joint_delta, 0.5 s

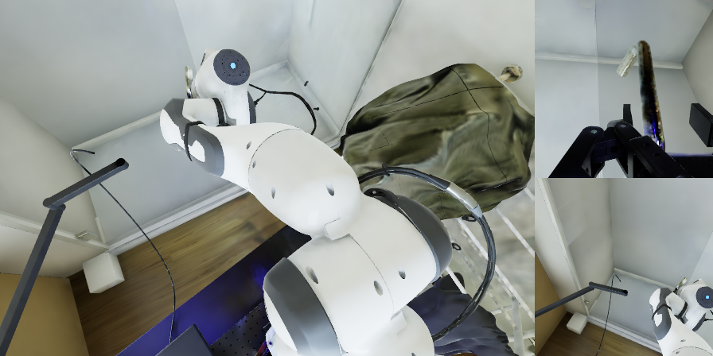R joints 59 7 23 -122 20 158 -26, 676 -92 300, 54 9 -84, -2 100 10, 59. Camera 154 63 1000, 29 -23 -93, -62 -78 0

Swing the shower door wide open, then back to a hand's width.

R523585487577437509554470
